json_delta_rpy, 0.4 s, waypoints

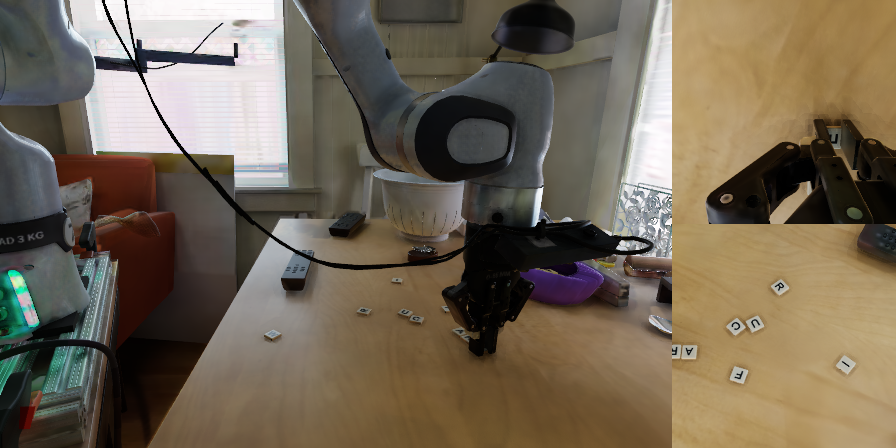R 548 -291 15, -2 0 -100, -100 2 2, 17. Camera 168 -660 316, 39 88 -27, 91 -41 0

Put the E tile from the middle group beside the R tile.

{"arm": {"position": {"x": 7.0, "y": 4.6, "z": 1.0}, "rotation": {"roll": 0.6, "pitch": -0.8, "yaw": 1.1}, "grip": 0.09}}
